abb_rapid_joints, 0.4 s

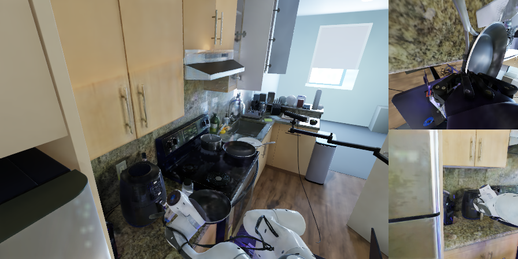R joints -61 -77 83 -148 47 109 159, 365 17 125, -6 -51 -86, -5 -86 51, 5. Camera 24 671 986, 44 -80 -40, -88 -48 0
MoveAbsJ [-61.5,-76.6,82.5,-148.5,47.0,108.5,159.2], vmax, fine, tool0;
g_MoveTo 5.2;

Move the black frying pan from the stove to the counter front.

MoveAbsJ [-63.5,-80.7,87.6,-148.5,51.5,110.2,159.4], vmax, fine, tool0;
g_MoveTo 0.5;
